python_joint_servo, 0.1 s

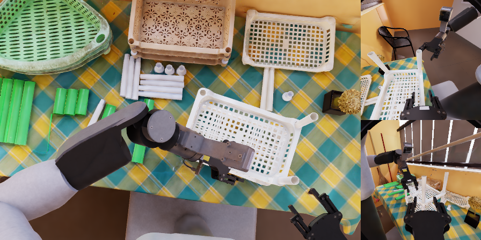R joints -71 16 21 -110 36 -44 60, 152 -210 248, 75 66 0, 66 -75 0, 51. L joints -19 37 53 -118 -5 33 -59, 215 -75 216, -19 -74 -64, -97 25 0, 42. Camera 174 56 1079, 16 1 -99, 9 -100 0
right.servo_j([-1.239, 0.278, 0.374, -1.924, 0.633, -0.771, 1.040])
right.gripper.move(0.051)
left.servo_j([-0.336, 0.638, 0.920, -2.060, -0.080, 0.571, -1.030])
left.gripper.move(0.042)

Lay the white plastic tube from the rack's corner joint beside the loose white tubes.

right.servo_j([-1.232, 0.274, 0.366, -1.932, 0.614, -0.763, 1.024])
right.gripper.move(0.040)
left.servo_j([-0.337, 0.623, 0.931, -2.050, -0.070, 0.571, -1.023])
